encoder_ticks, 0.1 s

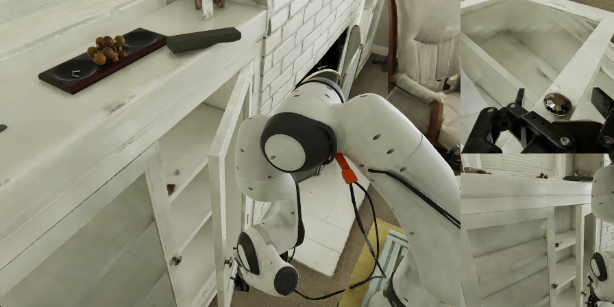R joints 2 51 5 -132 -149 133 121, 454 3 77, 61 -28 -74, -36 74 -57, 83. Camera 144 496 1088, 41 -62 -67, -83 -55 0
2073,2633,2101,546,352,3557,3423,83

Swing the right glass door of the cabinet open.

2073,2627,2102,543,351,3558,3421,83
